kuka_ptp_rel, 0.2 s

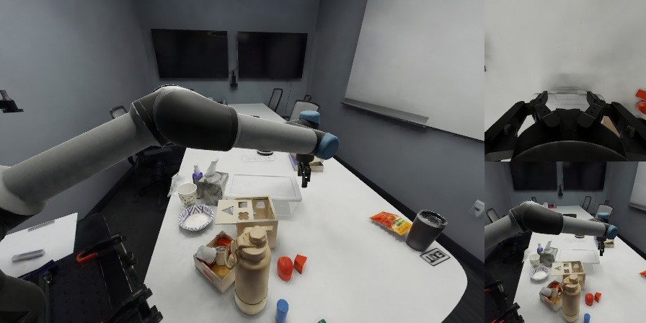R joints -196 -20 37 -109 -91 34, 889 -117 150, 4 -3 -100, -76 -65 -1, 85. Camera 215 -412 592, 63 63 -45, 71 -71 0

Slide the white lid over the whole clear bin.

PTP_REL {A1 1.46, A2 -7.22, A3 9.76, A4 -2.05, A5 0.38, A6 1.54}
GRIP(84.8)
